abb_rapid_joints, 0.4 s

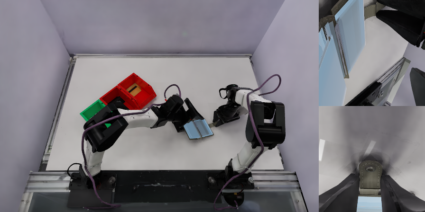R joints -4 102 60 -48 -1 66, 284 -287 16, 0 2 -100, -93 -36 -1, 20. L joints -54 115 69 7 13 -82, 256 -159 79, 28 -74 -61, 24 -56 79, 86. Camera -166 12 948, 51 0 -86, 0 -100 0
T_ROB_R: MoveAbsJ [-4.2,102.0,60.0,-47.9,-0.9,65.5], vmax, fine, tool0;
T_ROB_R: g_MoveTo 19.7;
T_ROB_L: MoveAbsJ [-53.8,114.9,69.5,6.8,12.9,-81.7], vmax, fine, tool0;
T_ROB_L: g_MoveTo 85.8;

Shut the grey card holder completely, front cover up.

T_ROB_R: MoveAbsJ [-4.4,102.6,60.3,-48.5,-1.2,65.0], vmax, fine, tool0;
T_ROB_R: g_MoveTo 7.4;
T_ROB_L: MoveAbsJ [-55.1,118.0,71.1,14.3,12.5,-83.4], vmax, fine, tool0;
T_ROB_L: g_MoveTo 85.5;
